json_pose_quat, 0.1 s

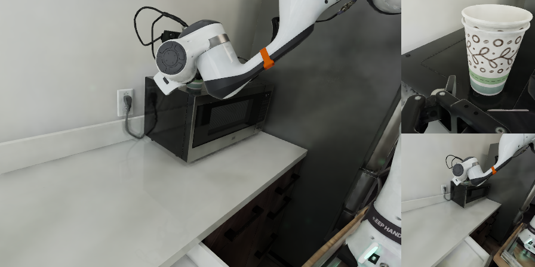R 656 187 359, 71 -65 -25, -68 -74 -1, 88. Camera -23 661 503, 71 -58 -41, -58 -80 12
{"arm": {"position": [0.656, 0.187, 0.359], "rotation": [0.219, 0.737, -0.289, 0.571], "gripper": 0.088}}

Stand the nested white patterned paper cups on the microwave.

{"arm": {"position": [0.629, 0.192, 0.376], "rotation": [0.233, 0.736, -0.299, 0.562]}}
